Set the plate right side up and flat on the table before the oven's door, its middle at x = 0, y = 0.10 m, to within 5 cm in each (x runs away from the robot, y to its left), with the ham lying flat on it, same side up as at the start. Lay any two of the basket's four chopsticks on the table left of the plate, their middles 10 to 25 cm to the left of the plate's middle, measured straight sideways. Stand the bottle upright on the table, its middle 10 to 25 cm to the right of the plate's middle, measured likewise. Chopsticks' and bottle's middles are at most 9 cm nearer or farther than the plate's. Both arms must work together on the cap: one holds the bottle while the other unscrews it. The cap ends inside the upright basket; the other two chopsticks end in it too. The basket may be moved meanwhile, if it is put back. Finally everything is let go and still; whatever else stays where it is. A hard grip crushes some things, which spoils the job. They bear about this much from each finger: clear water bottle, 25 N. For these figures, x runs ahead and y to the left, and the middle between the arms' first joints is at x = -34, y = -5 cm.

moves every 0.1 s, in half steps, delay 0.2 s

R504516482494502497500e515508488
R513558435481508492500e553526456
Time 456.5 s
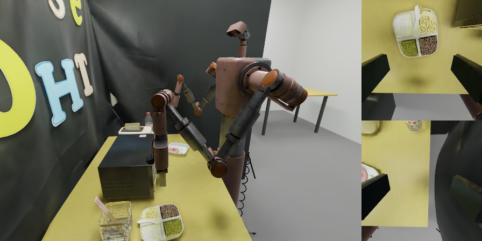C520 R481614600475597497491501600078e541613617 L484610390501600498489502599078e536598391

R535606379464516484500e608544415
R564632342452524477500e647542389
R580626340451530472500e657524387
R584606356457530473500e644506399
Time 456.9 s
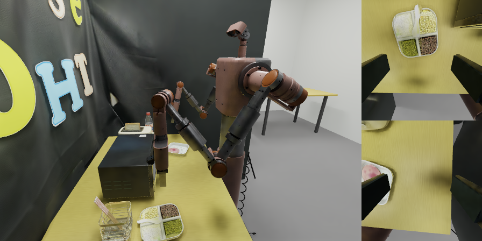C520 R486632579482596478504523597078e556617605 L484610390501600498489502599078e536598391

R563566404472522481500e598496432
R529526459489510491500e539496472
R507504491
hold
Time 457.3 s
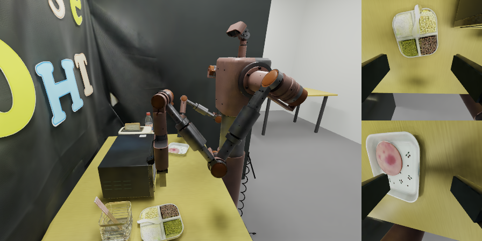C520 R499647559491591461523540588078e577619590 L484610390501600498489502599078e536598391

hold
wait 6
R499510494500500500460
R501522488498502500460
R504526486498502500461e515502524
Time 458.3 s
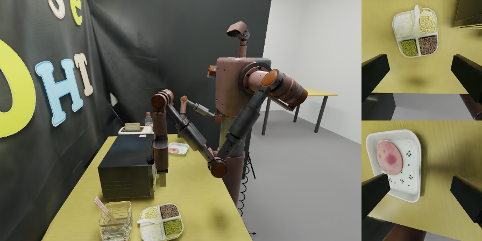C520 R498647559490591461524541588059e578619590 L484610390501600498489502599078e536598391

R504526484500502500478e513504532
R503528488502500500491
R503522488
R501522490
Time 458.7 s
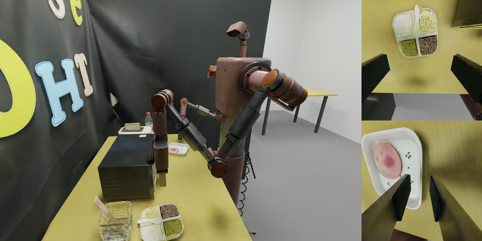C520 R498652556488591461525541588022e581620593 L484610390501600498489502599078e536598391

R499524488e503502525
R499528488e503502530
R499528490
R499518494
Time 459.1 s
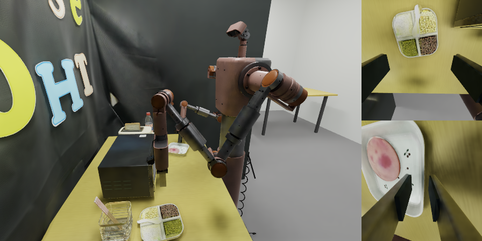C520 R498657553488591461525541588021e582620595 L484610390501600498489502599078e536598391

R500508496500500500479
R500502498500500500479e499500510
Re497500510
hold
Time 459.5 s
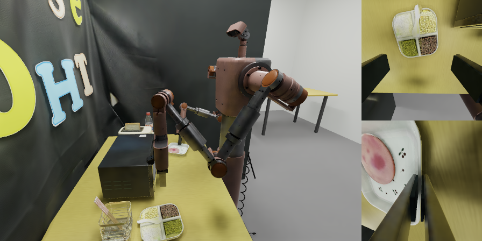C520 R498659552488591460525541587004e582620596 L484610390501600498489502599078e536598391

hold
R502486500
R500472500
R486440478500484500497
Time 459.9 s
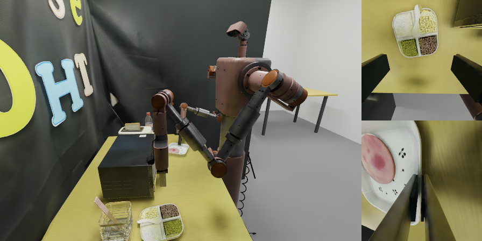C520 R499659552489591460525541588004e579620597 L484610390501600498489502599078e536598391

R468410458500470502497
R458396447498464504497e362494489
R458396447498464502497e357482484
R462398447500464502497
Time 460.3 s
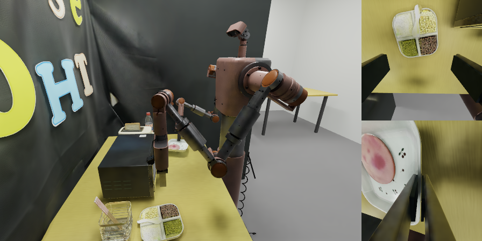C520 R494643545496591459510541590004e564619594 L484610390501600498489502599078e536598391

R460398447500464502497
R475436467500478502497
R489478489
hold
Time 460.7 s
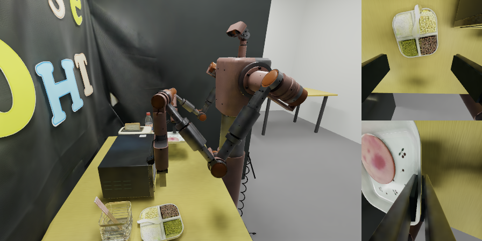C520 R487625536504591459490542590004e543615589 L484610390501600498489502599078e536598391

hold
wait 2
R498504484e498500496
R496518441498500498497e498498482
R499538385e500494466
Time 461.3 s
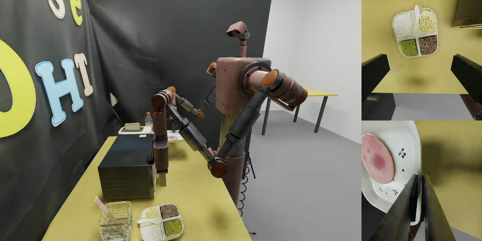C520 R488626536505591459490541591004e540613587 L484610390501600498489502599078e536598391

R510556340496498498497e499492454
R524570316e500490446
R541580311500496498497e498486441
R552584325504496500497e498484441
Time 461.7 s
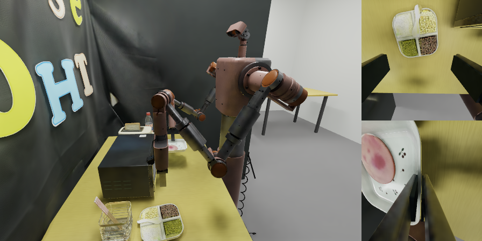C520 R489637506506590457492543590004e540612580 L484610390501600498489502599078e536598391

R554580353504498502497e500484448
R546564392504498504497e502488462
R531542439e501492476
R513516475e499496490
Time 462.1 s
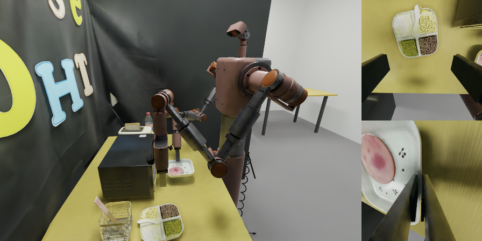C520 R499653476506591459491541591004e541610571 L484610390501600498489502599078e536598391

R503502494
hold
hold
hold
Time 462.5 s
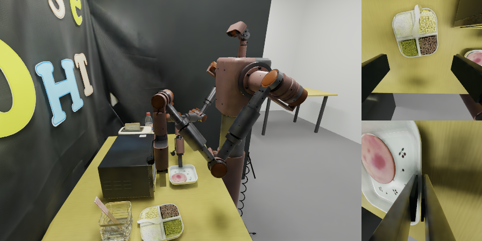C520 R500655473505591460490541591004e541609569 L484610390501600498489502599078e536598391

R500512500
R500524500
R500524500
R500518500e474498521
R500514500e467496525
R496508504502498502517
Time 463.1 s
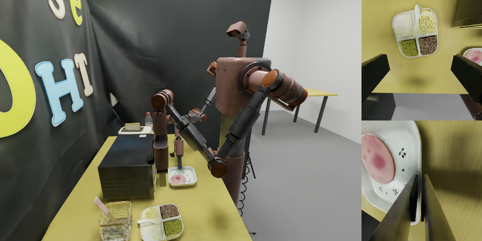C520 R501658472506591459491541591004e540609570 L484610390501600498489502599078e536598391

R498502502502500502517
R500500500500500500507
hold
hold
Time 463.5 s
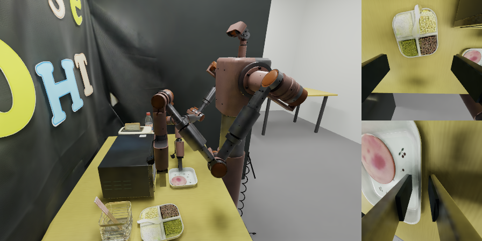C520 R500659473505591459490541591020e537609573 L484610390501600498489502599078e536598391

hold
R498460518500500500506
R496420538500500500506
R499414564504506517540
R506426587509512529540e484514571
R514434596510512535533e484512575
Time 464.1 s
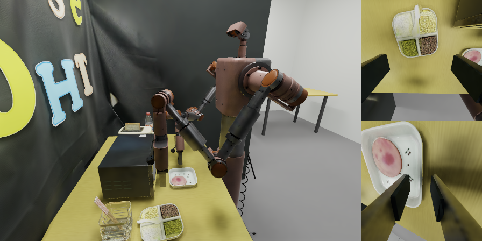C520 R499646479500592460490540591045e535610577 L484610390501600498489502599078e536598391

R513438600512510536513
R514434596512512536500
R514434596512512536500
R516434594510512535500
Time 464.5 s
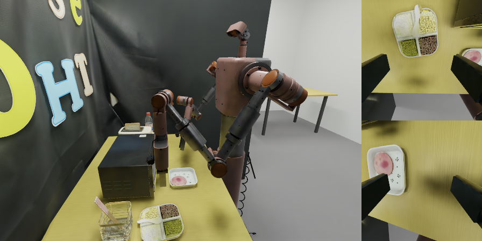C520 R502633500474592469492530595078e533611589 L484610390501600498489502599078e536598391

R514434594510512535500
R508460555508506521500e480492516
R502488516501502506500e487494505
hold
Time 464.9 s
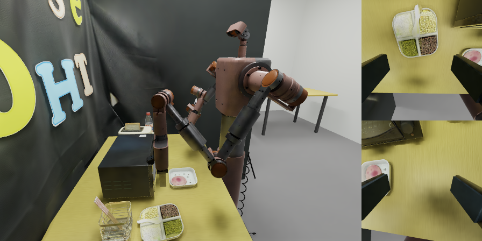C520 R505622517454586479494521598078e532612594 L484610390501600498489502599078e536598391

hold
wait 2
L494502499e502500500
L478510502501500506500e504504500
L456520501504500515500e510508501
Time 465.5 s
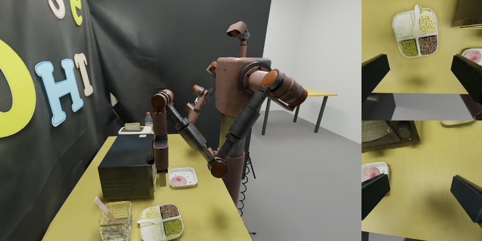C520 R505622517453586479495521598078e531611594 L484611390501600499489502599078e536598391

L436528499506500521500e514510500
L422534495503498525500e518514500
L410536492503498530500e520516502
L403538485502500532500e522518502
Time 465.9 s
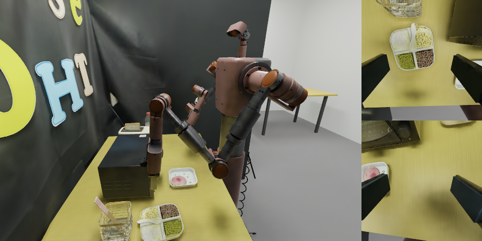C520 R505622517453586479495521598078e531611594 L470615391487599502489497599078e538600391

L400536479500500534500e524516503
L401532471496498534500e524516501
L407528468494498534500e524516501
L417522465494500534500e524516503
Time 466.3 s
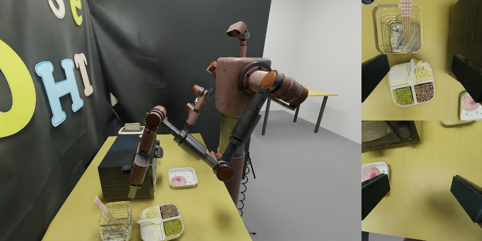C520 R505622517453586479495521598078e531611594 L449622387462592502491494599078e543603391

L428518464493500529500e524516503
L439514465491500525500e520512500
L453510471492500521500e518510500
L466506476494500517500e514508502
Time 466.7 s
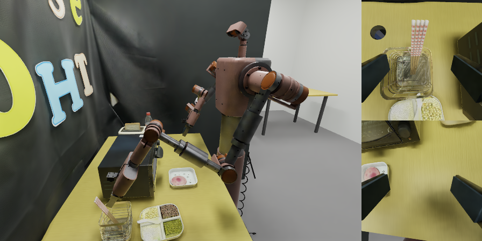C520 R505622517453586479495521598078e531611594 L433625380442582497492498600078e547605392

L482504484497500510500e508506501
L495502493e502502500
hold
hold
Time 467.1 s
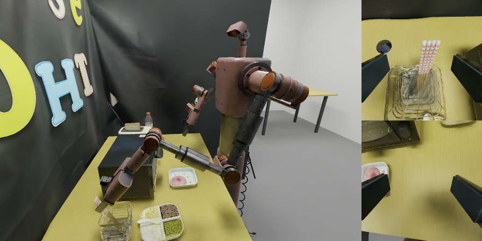C520 R505622517453586479495521598078e531611594 L429626377436577495492499600078e549607392

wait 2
L492510497
L487520493500498500500
L485526492500496500500
L485524492
L485524492500496500500
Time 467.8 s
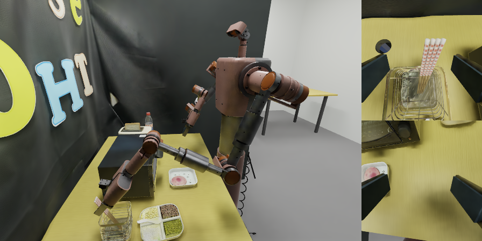C520 R505622517453586479495521598078e531611594 L427630375436577494491500600078e548607392

L485524492500494500500
L490516495
L498506486
L503502476
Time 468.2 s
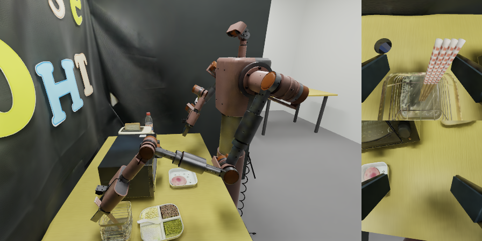C520 R505622517453586479495521598078e531611594 L424634374436577492488500599078e548606392

L505500472
L505500470
L503500470
L503500470
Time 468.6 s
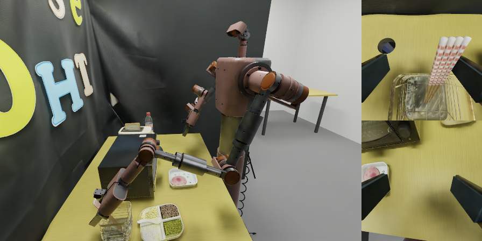C520 R505622517453586479495521598078e531611594 L425634369436577492488500599078e548606390

L505500474
L505500474
L505500472
L505498470
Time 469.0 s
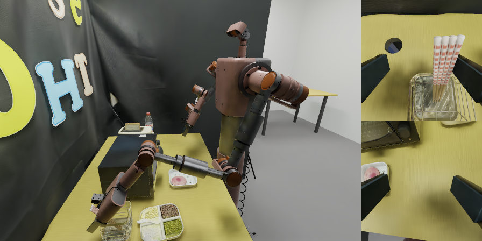C520 R505622517453586479495521598078e531611594 L426634364436577492488500599078e549605387

L505498470
L503500470
L503500470
L505500476
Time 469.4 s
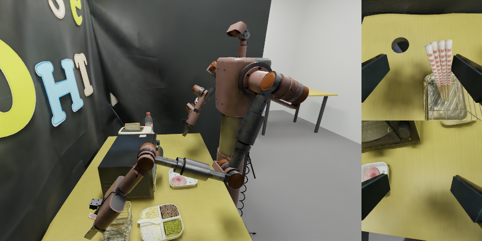C520 R505622517453586479495521598078e531611594 L427634358436577492488500599078e549605384

L527458489
L550418502
L532438504
L506476501
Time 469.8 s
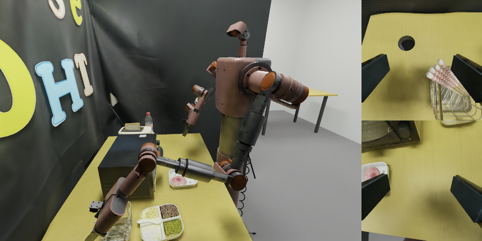C520 R505622517453586479495521598078e531611594 L432627355437577492488500599078e550604381

hold
hold
hold
L502506502504500500500e500502502
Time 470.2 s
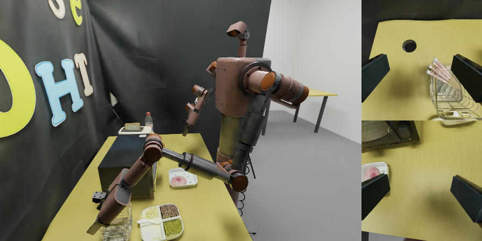C520 R505622517453586479495521598078e531611594 L433623355436576492488500599078e551604381

L505520509518500502500e503506512
L507534513534500506500e506510523
L508540519549498511500e506514535
L510538521559494517500e507516543
L510530517562492521500e509516545
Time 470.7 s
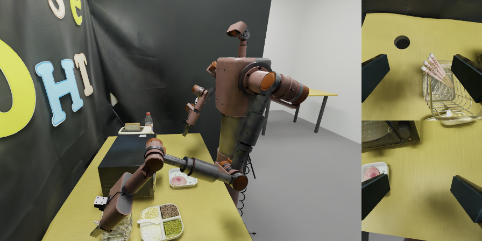C520 R505622517453586479495521598078e531611594 L434629358433574508489479597078e552606385

L511518511558488524500e509514545
L510508503551486526500e509514543
L508502497540486522500e508510535
L507500495525490515500e506506523
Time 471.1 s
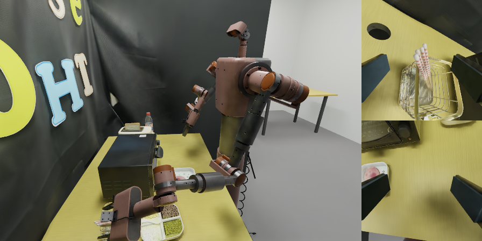C520 R505622517453586479495521598078e531611594 L436633361421553530490440580078e554609392

L504500498510496505500e501502510
hold
hold
hold
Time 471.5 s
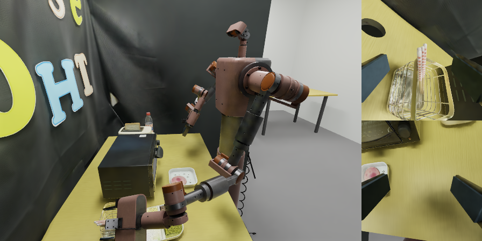C520 R505622517453586479495521598078e531611594 L437633360416545531491432572078e555610396

hold
L498502500500500502478
L494504499502500502478
L494504501502500500492
L494502501
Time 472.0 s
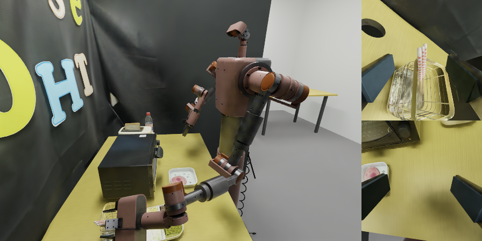C520 R505622517453586479495521598078e531611594 L437633360416544532491431572059e554610396

L494502501
L494502501
L496500502500500500481
L494500499500500500481
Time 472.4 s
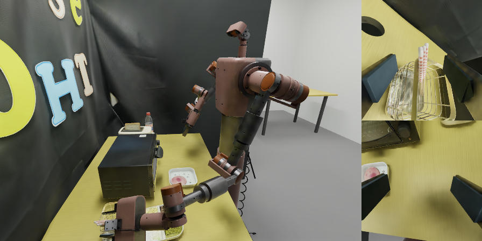C520 R505622517453586479495521598078e531611594 L436634360416544532491431572057e554610396

L494500499500500502493
L494500501
L496502502
L494500501e505502492
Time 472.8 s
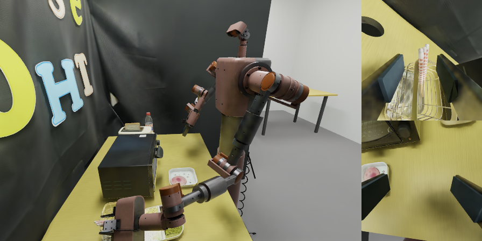C520 R505622517453586479495521598078e531611594 L435634360416544532491431572040e554609396

L494500499e505500490
L494500499
L496502500
hold
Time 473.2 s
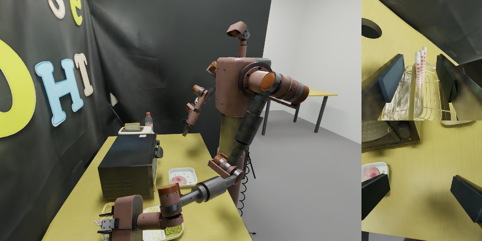C520 R505622517453586479495521598078e531611594 L433634361416544532491431572039e554609395

hold
hold
hold
L494502501500500500486
L488502503500500500486
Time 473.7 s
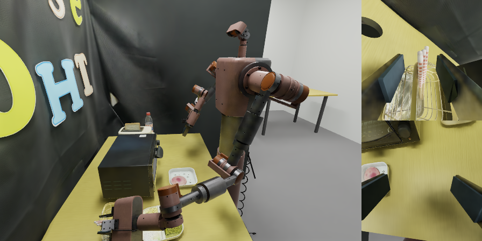C520 R505622517453586479495521598078e531611594 L433634361416544532491431572039e553609395

L490502501500500500469
L496500500500500500473
L500500500500500500492
hold
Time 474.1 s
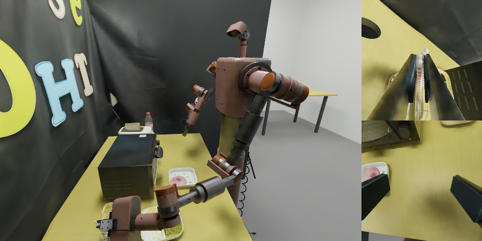C520 R505622517453586479495521598078e531611594 L432635361416544532491430571005e553609395

hold
hold
L497484492
L494468483
L494430477
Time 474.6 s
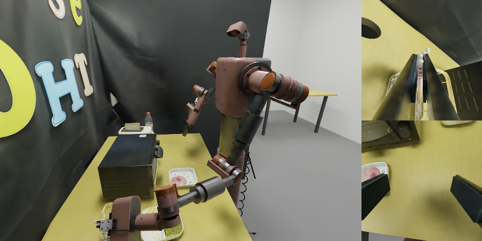C520 R505622517453586479495521598078e531611594 L432634361416544532491430571005e552608394

L498398478
L498384478
L498384478
L539404492489512495496
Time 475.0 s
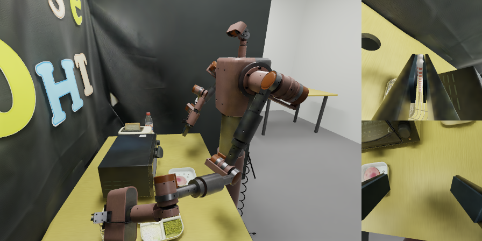C520 R505622517453586479495521598078e531611594 L431617356416544532491430571005e549605389

L580424509479522490496
L595434513475526487496
L595434514475528487496
L595434514475528487496
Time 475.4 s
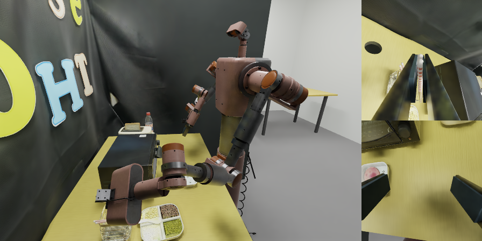C520 R505622517453586479495521598078e531611594 L443600357424553537496439579005e548602381

L595434514475526487496
L595432513475526487496
L595432513475528487496
L556460506485516494496
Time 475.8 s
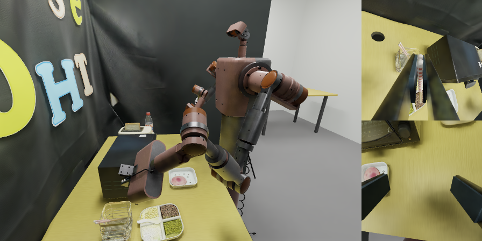C520 R505622517453586479495521598078e531611594 L463587360438567541507452588005e550598370

L516486500494504499496
hold
hold
hold
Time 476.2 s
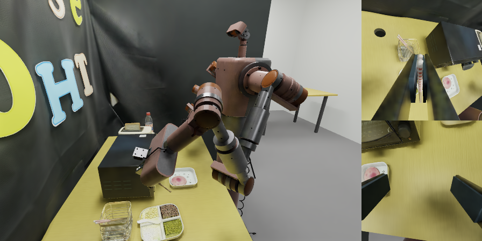C520 R505622517453586479495521598078e531611594 L470581361442571541513459590005e549594364

L499508508500502498496e500502502
L495532526501504490496e499506506
L490564551502510478496e501510512
L492594576504516468496e500514518
L499618597502518462496e502518522
L512638614499520456496e503522528
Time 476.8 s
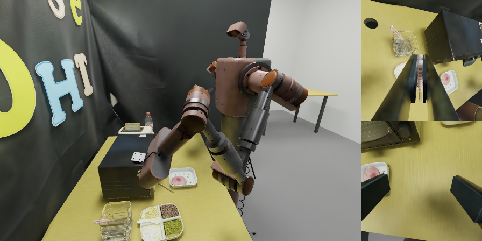C520 R505622517453586479495521598078e531611594 L469592370455577545512456589005e549596367

L529650624495524451496e502522532
L546652628493526451496e502522534
L563650626489526453496e502524536
L575642619487526454496e504522539
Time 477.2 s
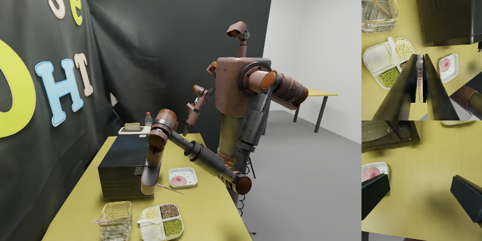C520 R505622517453586479495521598078e531611594 L474622394490588547511454588005e550600372

L583626606486526458496e502520536
L583608590486524464496e504518533
L575586571487520472496e505516529
L559562551490516481496e506512523
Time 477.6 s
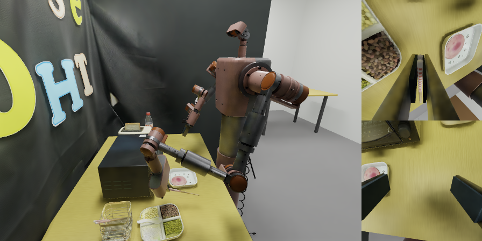C520 R505622517453586479495521598078e531611594 L490648416524590537513459590005e550604379

L537536528493510489496e503508512
L515514512496504496496e502504504
L502504502
hold
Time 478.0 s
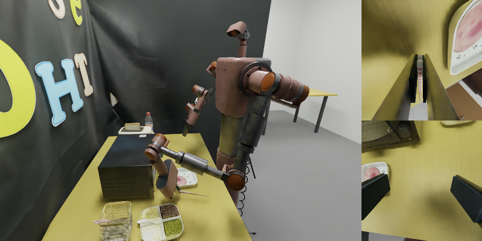C520 R505622517453586479495521598078e531611594 L498656423535589530517463591005e551605382

hold
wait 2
L500512500
L500524500
L500518498
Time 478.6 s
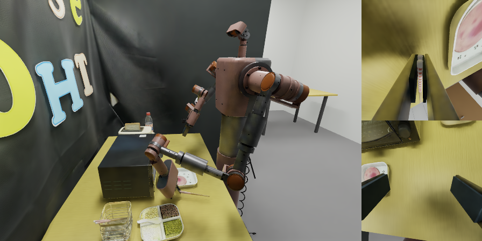C520 R505622517453586479495521598078e531611594 L498657423535589530516463591005e551605383

L502514498
L502512500
L502508500500498500514
L500502500500498500512
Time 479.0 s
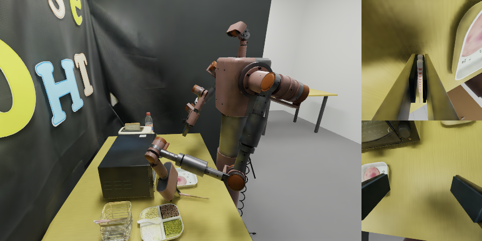C520 R505622517453586479495521598078e531611594 L498660423535589530516463591005e551606383

hold
hold
hold
hold
